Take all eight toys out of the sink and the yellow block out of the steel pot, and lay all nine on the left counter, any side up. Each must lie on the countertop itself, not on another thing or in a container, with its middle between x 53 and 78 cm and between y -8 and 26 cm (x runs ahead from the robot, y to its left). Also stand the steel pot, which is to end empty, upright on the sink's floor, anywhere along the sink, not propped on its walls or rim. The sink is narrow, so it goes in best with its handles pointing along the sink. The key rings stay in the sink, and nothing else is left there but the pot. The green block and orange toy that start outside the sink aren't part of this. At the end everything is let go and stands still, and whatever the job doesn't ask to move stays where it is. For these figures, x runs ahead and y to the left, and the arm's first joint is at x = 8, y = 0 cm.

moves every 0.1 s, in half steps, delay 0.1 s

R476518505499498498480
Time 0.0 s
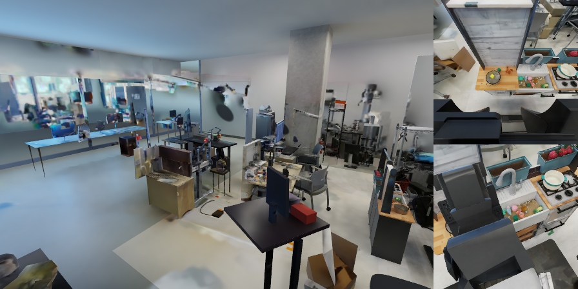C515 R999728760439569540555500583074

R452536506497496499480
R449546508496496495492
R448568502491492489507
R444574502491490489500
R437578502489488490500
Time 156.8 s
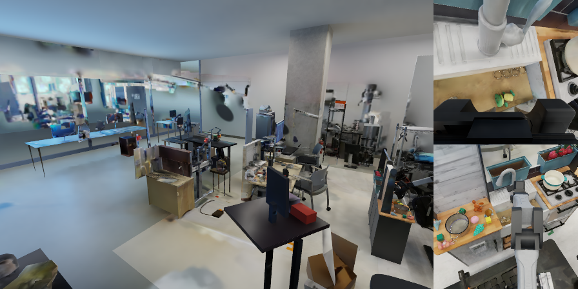C515 R999825847489584553568467566044

R516606486497496497500
R518600483493496494500
R518586487493498494500
R514570496496498495500
R512556497
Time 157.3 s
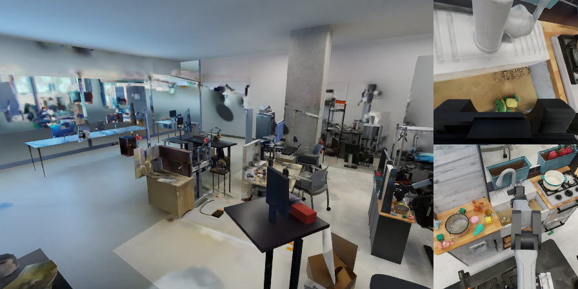C515 R999834848488583555568466565044

R515558493496496495500
R518564487494496496500
R519568485493496494500
R519570485493496494500
R517566485495496494500
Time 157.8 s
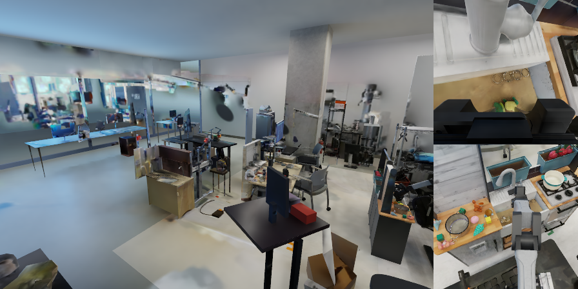C515 R999836849487582556568467565044

R515560484495496494500
R516556486495496494500
R514552487496498495500
R513552485496498495500
R515554484495498494500
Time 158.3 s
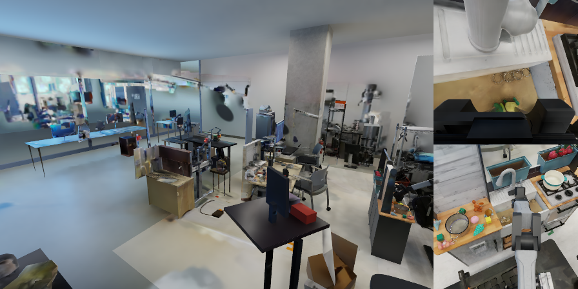C515 R999836849487582556568466565044

R515554484493498494500
R514548483493498494500
R513534485494498496500
R506514495
hold
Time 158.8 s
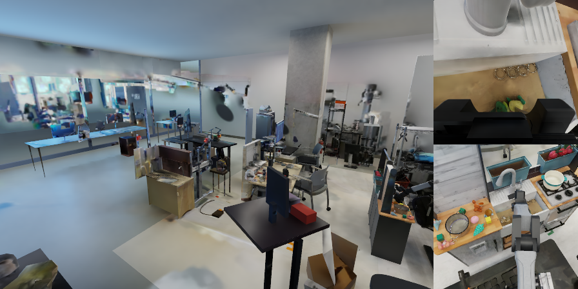C515 R999843847489584553567467566044

hold
R497500499500500500495
R497500497500498500495
R497500497500498500492
R497502497500500500492
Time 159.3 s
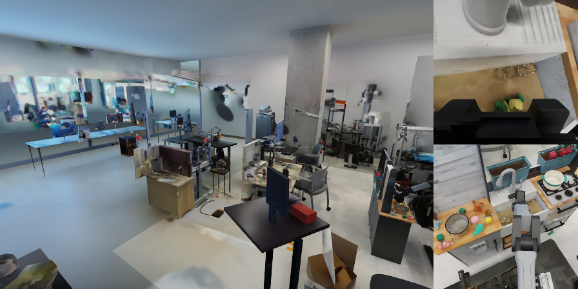C515 R999843847489584553567466567037

R497502499500500500495
R497502499500500500492
R497502499500500500492
R497500499500500500492
R497500499500500500492
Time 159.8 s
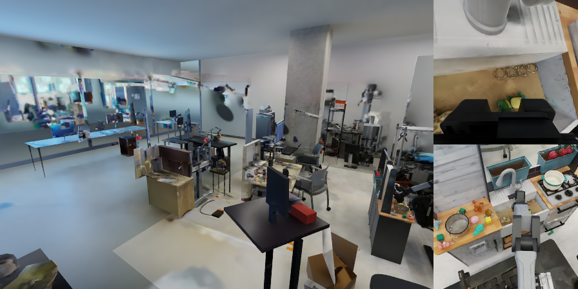C515 R999843847489584553567467567020

R497500499500500500492
R497500499500500500494
R497500499500500500495
R497500499500500500495
R499500498500500500495
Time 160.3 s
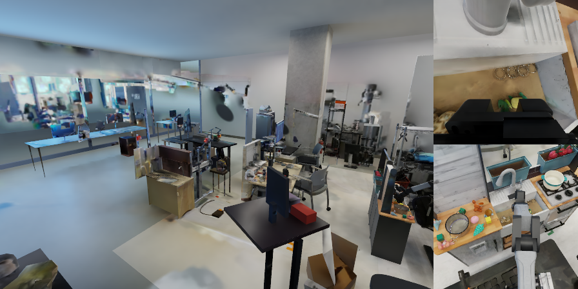C515 R999843847489584553567466567012

R492468506503500503495
R484434514506498504506
R481414507506498504500
R475388507507498506500
R451368489510496508500
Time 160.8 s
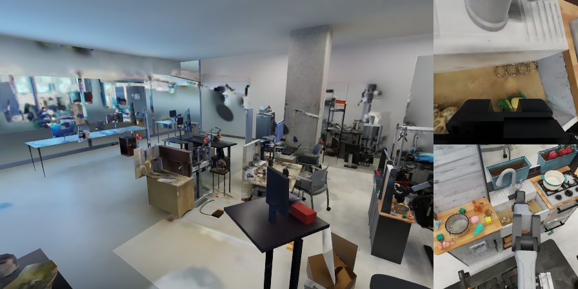C515 R999841845490585552566467567012

R429358471511494510500
R417370454512494512500
R419390449511494510500
R434408447509498509500
R462430465507502506500
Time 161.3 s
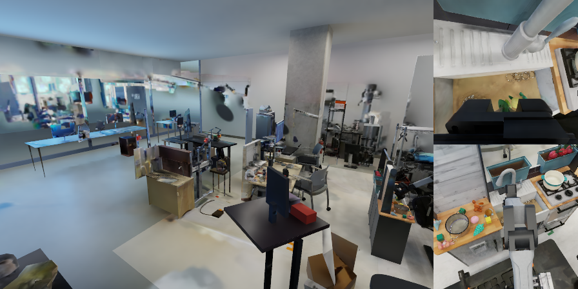C515 R999825837483583553563468571012

R467430467507504506500
R461422463510502507500
R454412457510502508500
R453416469513502509500
R448416464513502509500
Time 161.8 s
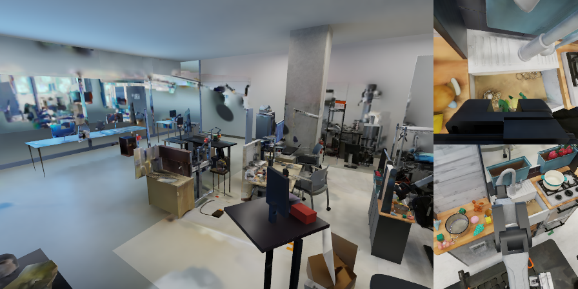C515 R999820826480584551561469573012

R452420458511502510500
R453420451510502508500
R459426464510502508500
R456424463510502508500
R454422457509502509500
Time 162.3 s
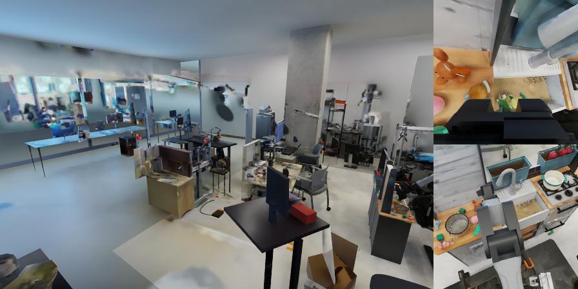C515 R999813815476582552558469575012

R452420449509500511500
R461428458509500509500
R460428457509500509500
R459428455509502509500
R456426448509502509500
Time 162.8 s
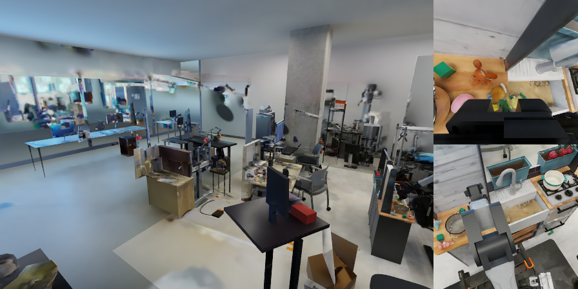C515 R999808806472580552556470577012

R463430458509502509500
R461430454509502509500
R462430451508502507500
R458428447508502507500
R461430458509502509500
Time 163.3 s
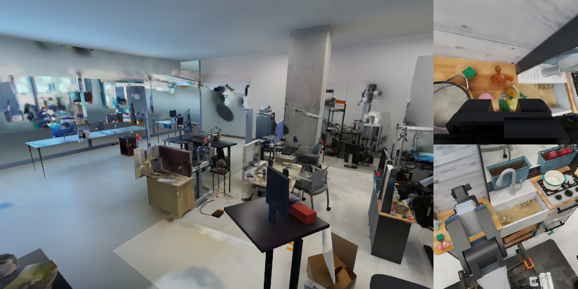C515 R999803793469580552554470579011

R451422461510500513500
R443412462511500515500
R435404459510502517500
R440404470511502519500
R436406466511502519500
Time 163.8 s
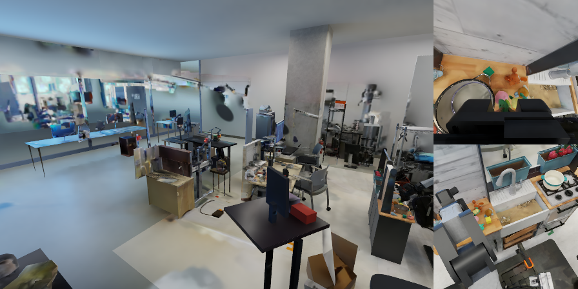C515 R999801783467579551550469581011

R440410461510502517500
R433410456511502519500
R444422464509502516500
R446428459508500514500
R445434457508502514500
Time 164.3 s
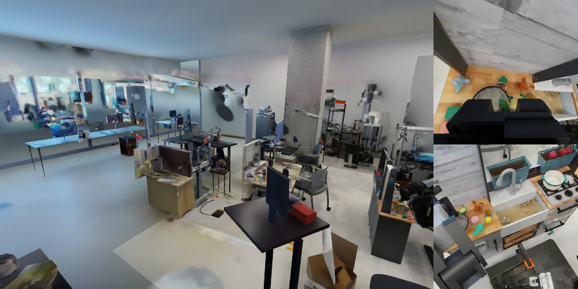C515 R999793773461576551549470582011

R441442452508502512500
R453458460507502510500
R453476455504502509500
R458490451503502503500
R452492447503502503500
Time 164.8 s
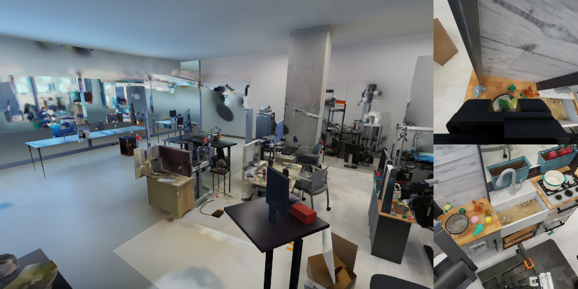C515 R999784763455573552548471583011

R460488457504502505500
R456490452504502509500
R453496451503502507500
R449504446505502506500
R462506456504502505500
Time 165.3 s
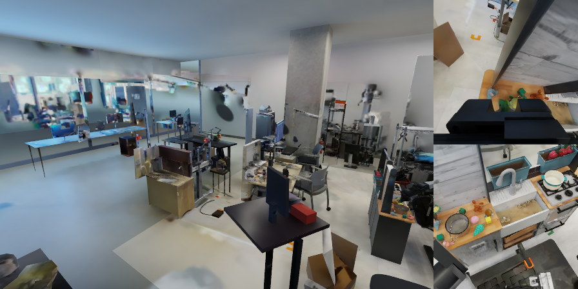C515 R991784751452572551545471584011

R475526465504502505500
R485542476504504505500
R487556482504504505500
R492570482
R502582486504504498500
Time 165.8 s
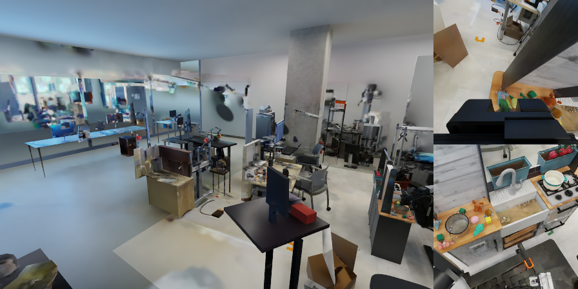C515 R986791745449570551545471585011

R509588485503502497500
R515584489
R522574494502502495500
R525574497504502494500
R525568497504502494500
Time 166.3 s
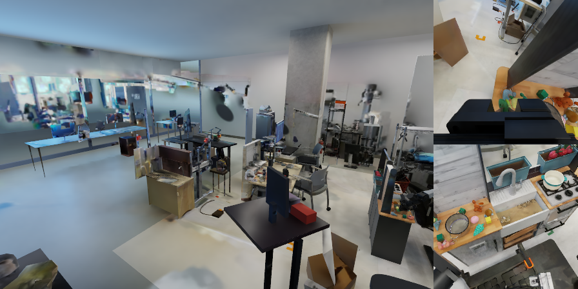C515 R986805743448569550544471585011

R523562498503502492500
R522550499503502492500
R519542498502502495500
R514532498
R514528498
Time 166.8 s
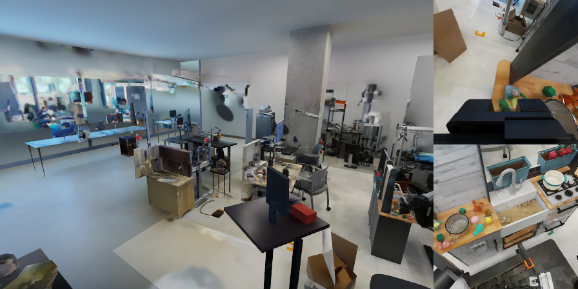C515 R988814743449570550544471585011

R516532497
R519536498502502495500
R519540498502502495500
R521540497502502495500
R519532498502502495500
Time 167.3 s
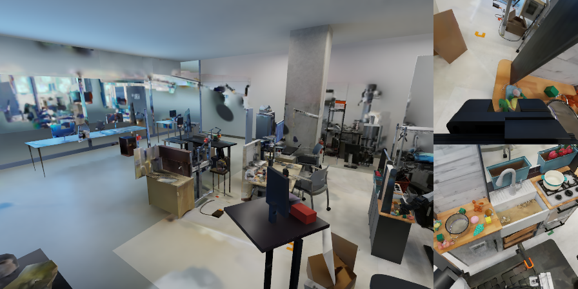C515 R988816743449569550544471585011

R519526498502502495500
R516520497
R514518498
R514518498
R514518498
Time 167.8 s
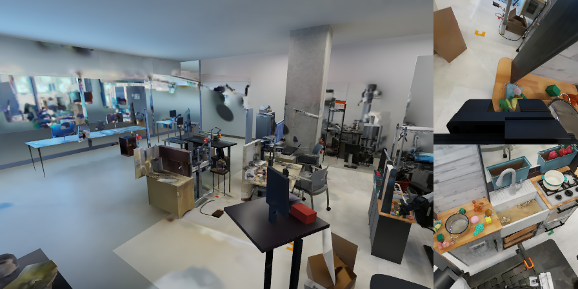C515 R988818743449570550544471585011

R513514499
R510508498
hold
hold
R496494502
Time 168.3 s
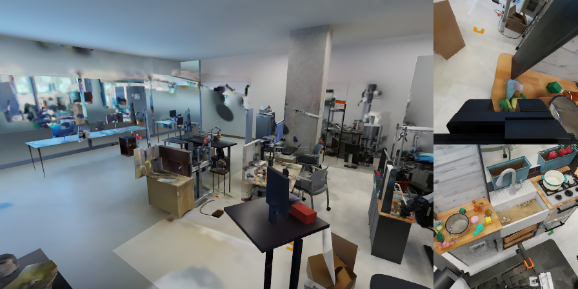C515 R991821742451571551543469584011

R496494502
R496494502
R496494502
R496496502
R496494502
R496494502
R496496502
R496496502
R496496502
R496496500
R496496502
R496496500
R496496500
R496496500
R496496502501500502539
R498498501500500500539
R500500500500500500526
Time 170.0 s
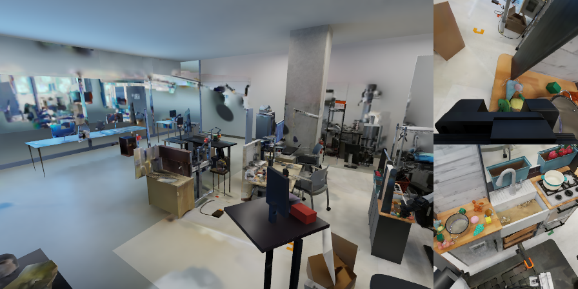C515 R990820742451570551544469584034

hold
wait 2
R502502499
R497472497501500502500
R492440497500500504500
R495418494
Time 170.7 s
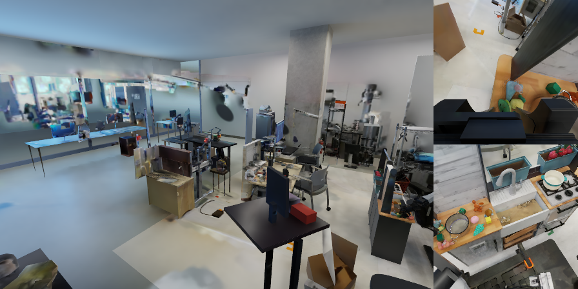C515 R990820742450570551544469584050

R495394489496500506500
R497358493493500508500
R500336496489498509500
R513356518485498511500
R525388535484496509500
